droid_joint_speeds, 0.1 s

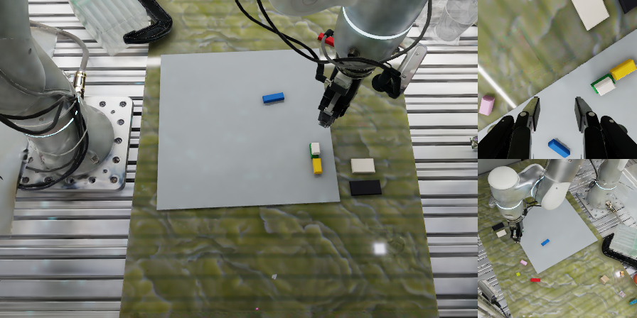R joints 28 -25 -13 119 9 53 41, 547 37 61, 0 0 -100, -54 -84 0, 40. Camera 356 -357 827, 0 36 -93, 100 0 -1

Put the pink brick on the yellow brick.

[0.21, -0.20, 0.05, -0.30, 0.04, -0.12, 0.91, 0.58]
